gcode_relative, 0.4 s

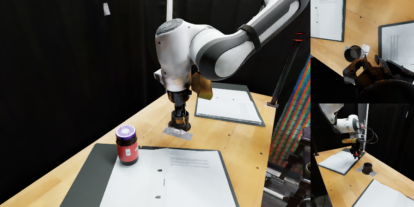R 605 201 111, -1 -28 -96, -46 85 -24, 38. Camera 358 661 474, 55 -67 -50, -77 -63 -1

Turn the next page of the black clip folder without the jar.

G91 G1 X-11.5 Y-55.6 Z-1.9 A-9.3 B0.3 C-4.6 S87.6
